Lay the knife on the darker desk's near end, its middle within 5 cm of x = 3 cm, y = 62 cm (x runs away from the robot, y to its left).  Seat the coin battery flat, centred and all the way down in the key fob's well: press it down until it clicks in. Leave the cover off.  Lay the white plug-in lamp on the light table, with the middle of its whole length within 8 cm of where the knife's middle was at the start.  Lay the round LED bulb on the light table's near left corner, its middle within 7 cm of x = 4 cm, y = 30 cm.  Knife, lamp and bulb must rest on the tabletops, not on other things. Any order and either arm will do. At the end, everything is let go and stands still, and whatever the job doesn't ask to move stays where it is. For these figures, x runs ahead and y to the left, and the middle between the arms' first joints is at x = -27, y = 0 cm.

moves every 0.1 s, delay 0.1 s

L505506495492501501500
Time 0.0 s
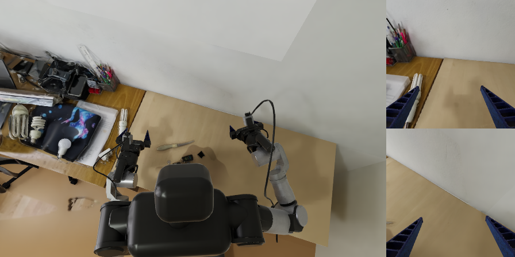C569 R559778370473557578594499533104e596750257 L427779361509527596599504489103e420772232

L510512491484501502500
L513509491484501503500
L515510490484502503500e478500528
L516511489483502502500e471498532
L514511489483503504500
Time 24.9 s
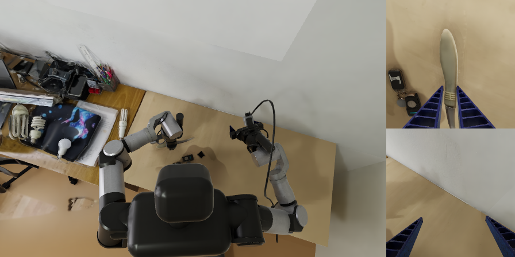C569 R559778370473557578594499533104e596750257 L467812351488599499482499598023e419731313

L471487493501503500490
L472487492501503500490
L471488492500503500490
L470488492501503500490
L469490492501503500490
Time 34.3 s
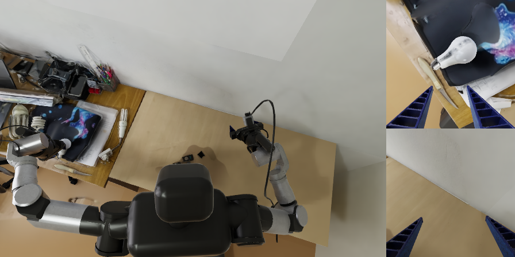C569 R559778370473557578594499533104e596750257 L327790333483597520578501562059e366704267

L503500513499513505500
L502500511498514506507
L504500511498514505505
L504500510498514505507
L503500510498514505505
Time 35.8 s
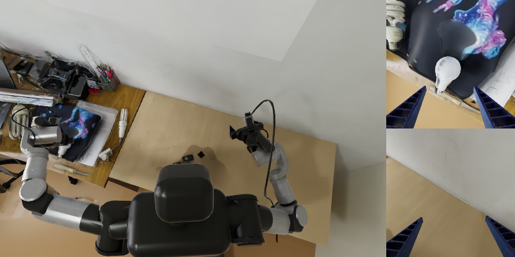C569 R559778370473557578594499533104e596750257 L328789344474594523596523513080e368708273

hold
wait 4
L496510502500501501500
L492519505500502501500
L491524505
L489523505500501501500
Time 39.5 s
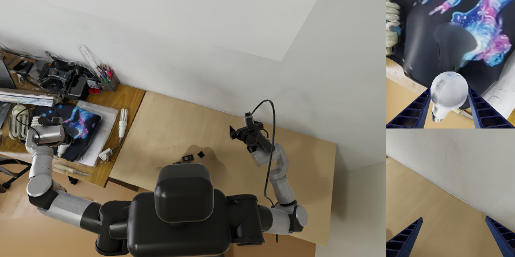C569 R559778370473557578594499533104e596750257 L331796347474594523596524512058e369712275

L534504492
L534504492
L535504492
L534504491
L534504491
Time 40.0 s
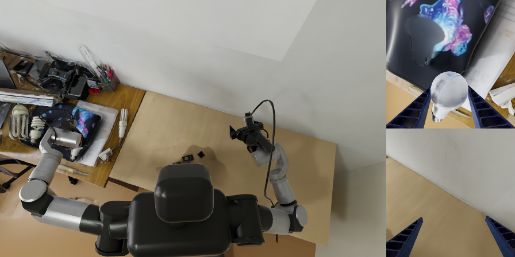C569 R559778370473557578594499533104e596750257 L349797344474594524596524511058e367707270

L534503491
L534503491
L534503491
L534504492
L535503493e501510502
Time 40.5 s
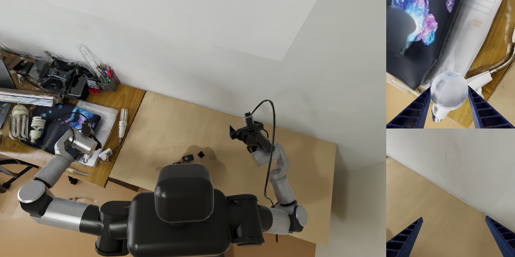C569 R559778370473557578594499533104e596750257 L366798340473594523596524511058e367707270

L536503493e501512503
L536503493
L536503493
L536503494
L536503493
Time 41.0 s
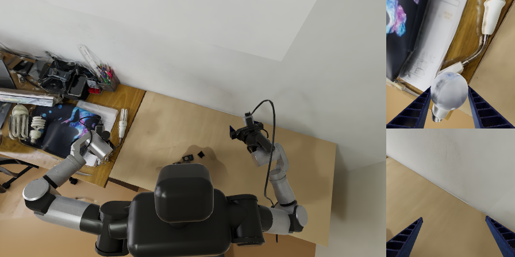C569 R559778370473557578594499533104e596750257 L383799337474594523596524511058e369713273

L536503493
L535505493
L535508493
L532514494
L529519495
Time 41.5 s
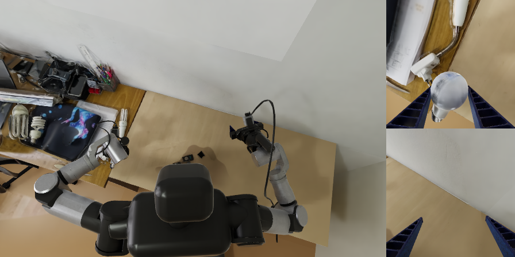C569 R559778370473557578594499533104e596750257 L400803334474594523596524511058e372721279

L524522494
L520522495
L513518496
L507516497
L503515499
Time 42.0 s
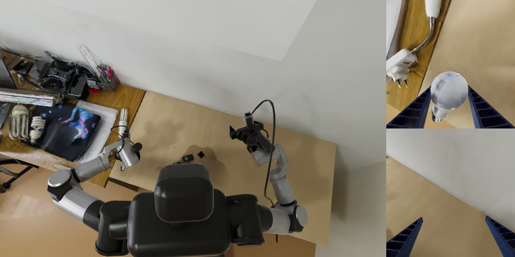C569 R559778370473557578594499533104e596750257 L409812332474594524597524510058e377730282

L502515498
L502512498
L502510499
L501507500
L501507499
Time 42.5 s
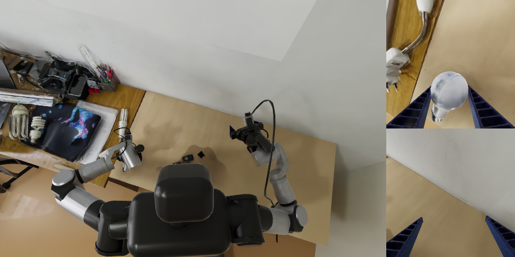C569 R559778370473557578594499533104e596750257 L410817332474594523596524510058e378733282

L501508499
L501509499
L501507500
L501504499500500500516
L501502499500500500516
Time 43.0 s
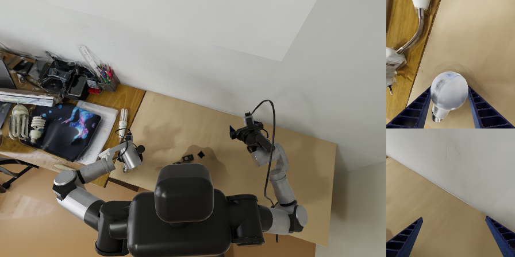C569 R559778370473557578594499533104e596750257 L410820332474594523596524511062e379734282

L501502499500500500511
hold
L501501499
L501501500
hold
hold
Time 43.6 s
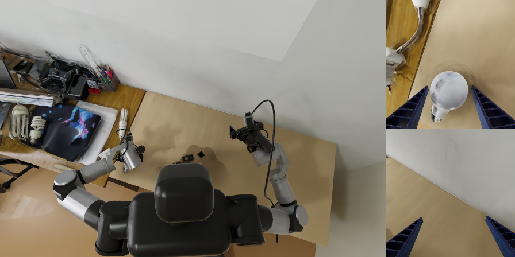C569 R559778370473557578594499533104e596750257 L410820332474594523596524510073e379734282

L503487497
L506475494
L507464501
L505461504500501499500
L497474517500501498500
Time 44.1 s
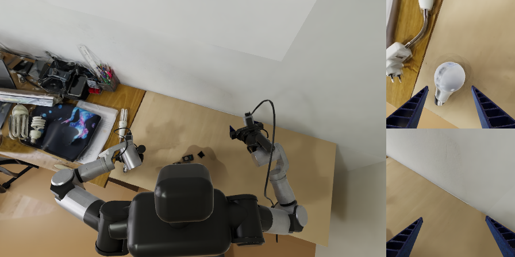C569 R559778370473557578594499533104e596750257 L412808330475594522597524510073e378730283

L489488528500502497500
L484496531500500497495
L483498532500500497495
L484499531500500497495
L483498532500500498500
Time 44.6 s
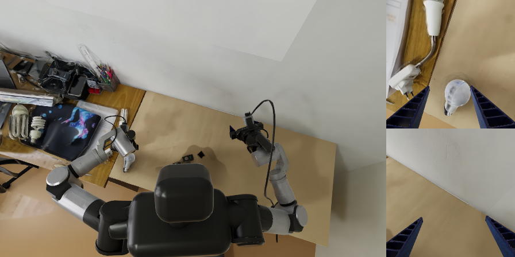C569 R559778370473557578594499533104e596750257 L405806344481596522598518506068e377726285

L486499529499500497500
L488499526499500496500
L490499521499500497495
L493498518500500497495
L495498514500501496495
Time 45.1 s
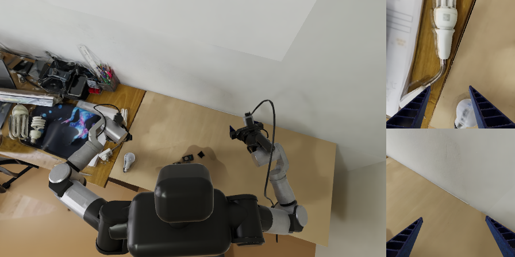C569 R559778370473557578594499533104e596750257 L399806355487597520599513503063e380725289

L495499512499501497500
L496499511499500497500
L497498510499500496500
L496498510499501496494
L497499510500501497495
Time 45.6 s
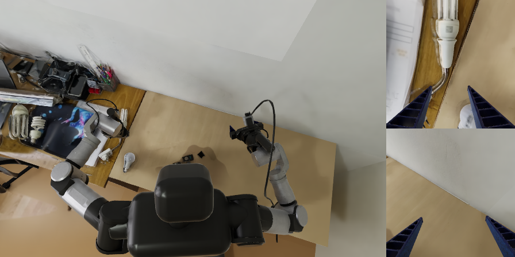C569 R559778370473557578594499533104e596750257 L397806360493598518600507501058e381725291

L499498507
L499498506500500498500
L499498507499501497500
L498499507
L498499507500500498495
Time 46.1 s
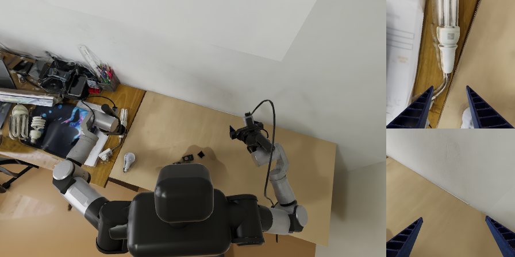C569 R559778370473557578594499533104e596750257 L395807363496599517600504500056e383726293

L498499507499501497495
L498498506
L500498504
L501498502
L501498501
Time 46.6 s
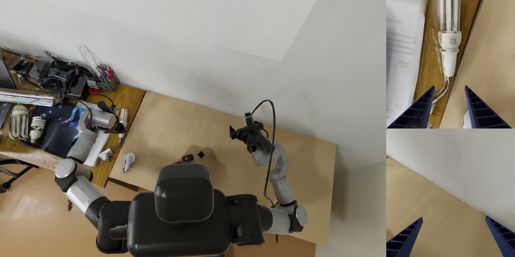C569 R559778370473557578594499533104e596750257 L394807364499599516600501499051e384726294

L501498501
L501498501
hold
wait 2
L499510503500502499500
L499520506500504499500
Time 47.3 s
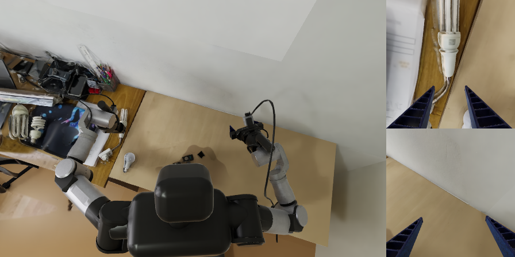C569 R559778370473557578594499533104e596750257 L394807365500599516600500497051e385727295

L498527505
L497528504499502501500
L497526503
L499523503
L498517502500499500493
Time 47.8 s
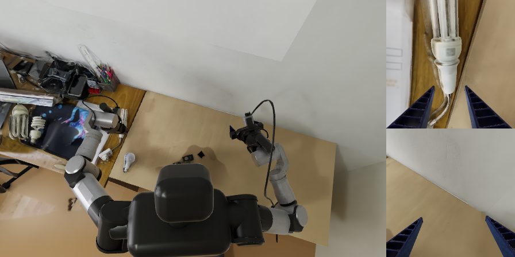C569 R559778370473557578594499533104e596750257 L394820368501599516600500493051e391731298

L499513501500500500493
L499507501500500500464
L500503500500500500467
L499500500500500501481
L499500500500500501482
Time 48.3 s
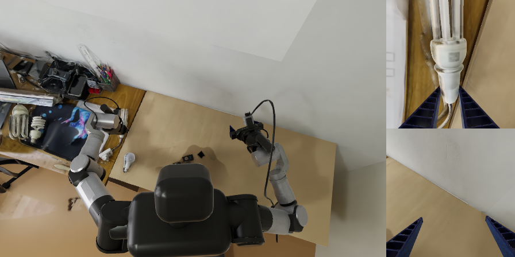C569 R559778370473557578594499533104e596750257 L394823368501599516600500494031e393733299

L499500500500500500482
L499500500500500500482
L500489500
L500477500
L500466502
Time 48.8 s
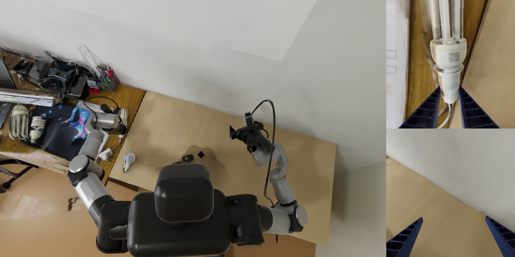C569 R559778370473557578594499533104e596750257 L394819368501599515600500494031e392731299

L501461503
L501463503
L501468502
L501482501
L500494502
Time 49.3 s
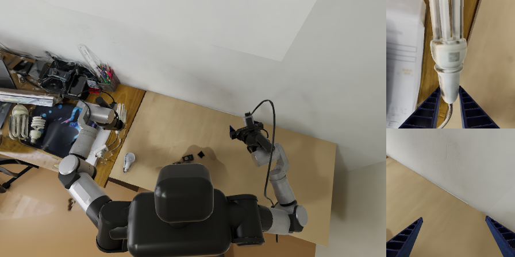C569 R559778370473557578594499533104e596750257 L394804369501599516600500494031e387725298

L500499500
hold
L513499497500502500490
L525499495500504500490
L531501493500506500490
L532502492500505500490
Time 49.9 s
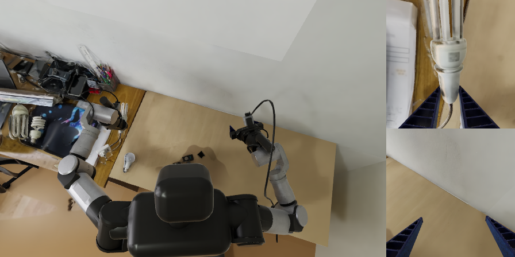C569 R559778370473557578594499533104e596750257 L402803368501599516599500490031e387725298

L533502491500505500490
L533502491500506500490
L533502491499506500490
L533501492499505500490
L533500493500505500490
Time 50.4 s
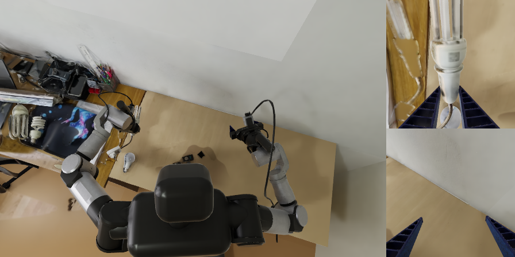C569 R559778370473557578594499533104e596750257 L419804364503599515598500482031e390727299

L534500493501505500490
L534500493500505500490
L534500493500506500490e514510506
L533500493500505500490e515511506
L534500492500505499490
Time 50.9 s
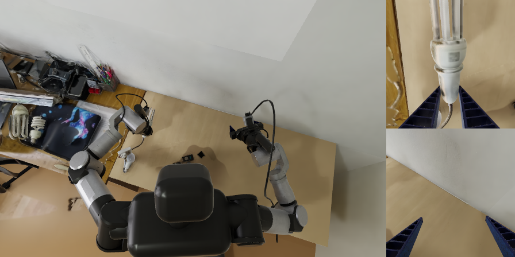C569 R559778370473557578594499533104e596750257 L436804361504599515596500473031e396730303

L533500493500505500490
L533500493500505500490
L533500493500505500490
L532500493500505500490
L533502493500505500490
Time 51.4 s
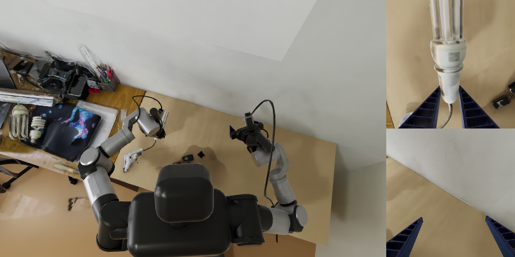C569 R559778370473557578594499533104e596750257 L453804358506599515594500465031e405733307

L532504493500505501490
L531508493500505501490
L530511493500505500490
L529514493500504500490
L528516494500504500490
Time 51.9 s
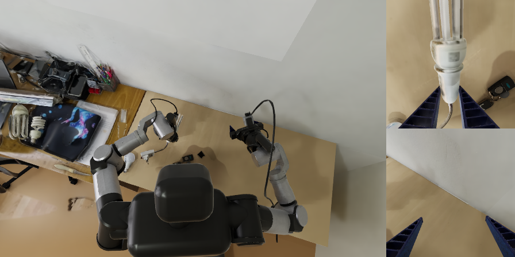C569 R559778370473557578594499533104e596750257 L469808355507599514590500457031e415736310

L526517494500505500490
L521516496500504500490
L515512497
L507512499
L503513499
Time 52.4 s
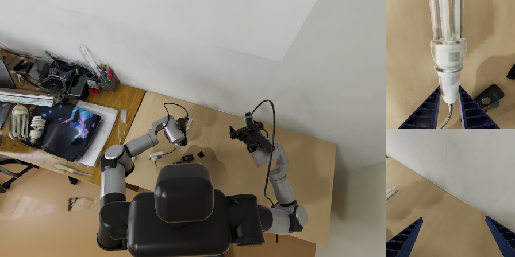C569 R559778370473557578594499533104e596750257 L479815354508599514588500453031e423739310

L501514498
L502512498500501500490
L502509499
L501506499
L500506499
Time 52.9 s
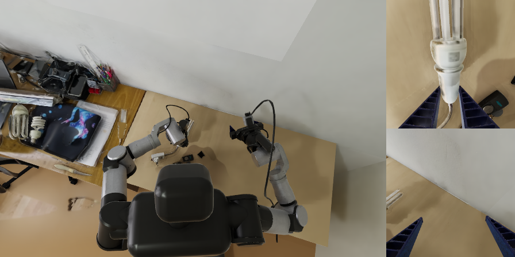C569 R559778370473557578594499533104e596750257 L480820354508599514588500452031e425741309

L500508499
L500509499
L500506499
L500503499499500500518
L500502499500500500518
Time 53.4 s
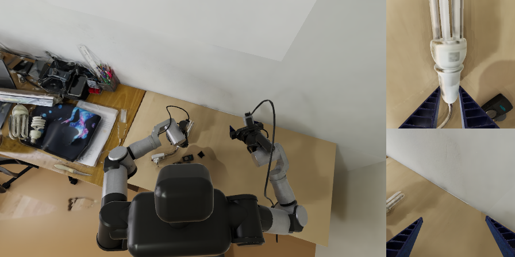C569 R559778370473557578594499533104e596750257 L480822353508599514588500452034e425742309

L501501499500500500513
L500501499
hold
hold
L499489498
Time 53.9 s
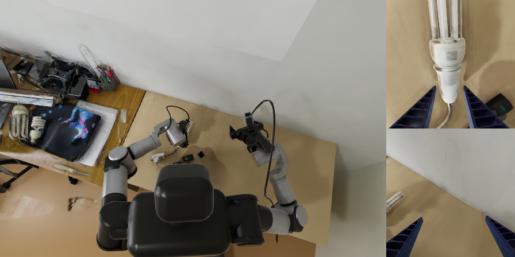C569 R559778370473557578594499533104e596750257 L480822353508599514588500452047e424741309

L498477496
L498462498501500500507
L498454497501501500507
L499457498501501499507
L499464498
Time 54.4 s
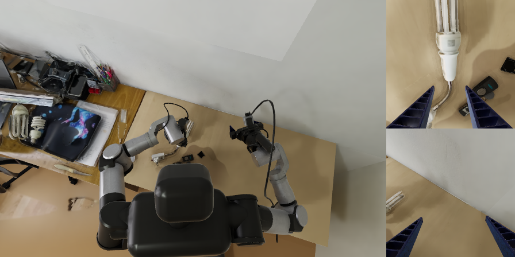C569 R559778370473557578594499533104e596750257 L479806351507599513588500452055e421736311

L499480499
L500493501
hold
hold
hold
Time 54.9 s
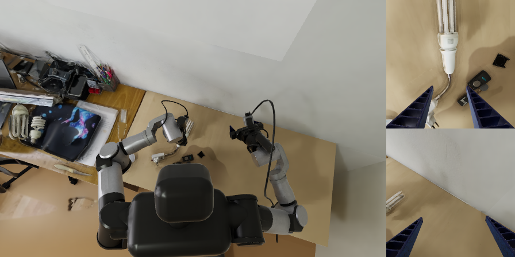C569 R559778370473557578594499533104e596750257 L479801350508599514588500452056e419734312

hold
hold
hold
hold
hold
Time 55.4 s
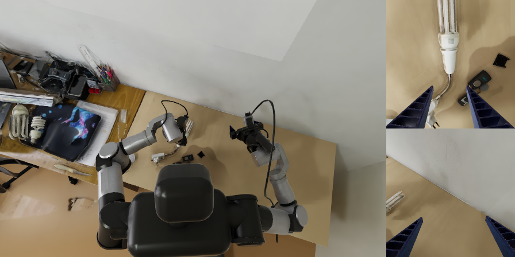C569 R559778370473557578594499533104e596750257 L478801350508599514588500452056e419734312

hold
hold
hold
hold
hold
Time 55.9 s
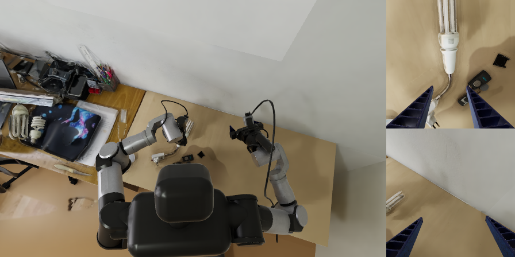C569 R559778370473557578594499533104e596750257 L478801350508599514588500452056e419734312

done
